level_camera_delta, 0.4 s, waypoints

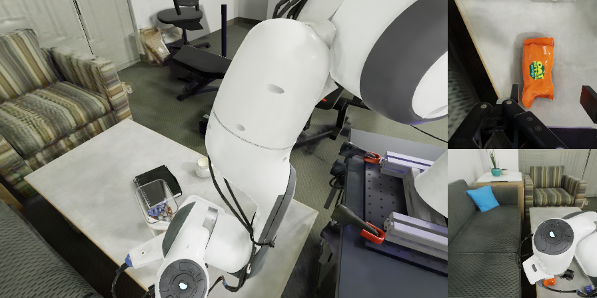R -124 683 257, -20 90 38, 87 -2 49, 69. Camera 777, 0 66 75, 100 0 0

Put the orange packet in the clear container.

R495506498499498501501
